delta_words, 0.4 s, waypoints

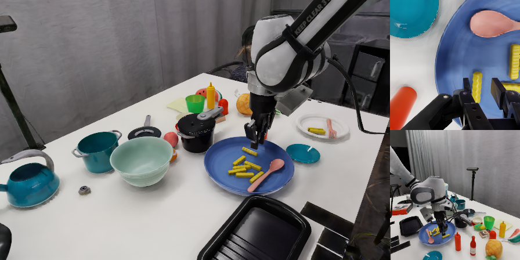R 172 433 616, -1 100 -1, -67 -1 -74, 32. Camera 492, -2 53 85, 100 4 0

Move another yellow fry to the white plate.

R left 11 down 16 away 3 tipaway 1 cw 2 tipright 1 close 1
